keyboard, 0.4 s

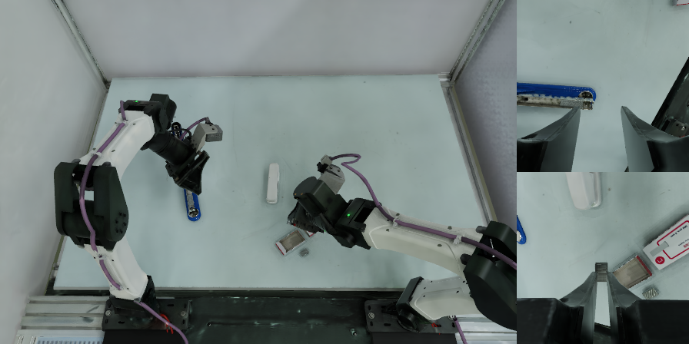R 55 862 387, -31 74 59, 87 47 -13, 12. L -189 836 469, 55 83 -8, 42 -36 -83, 44. Camera 961, -3 86 51, 100 4 0

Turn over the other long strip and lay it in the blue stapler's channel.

R> a18 r34 w31 i25 q24 j5 x4 L> d50 r23 s12 k23 q22 l25 x1
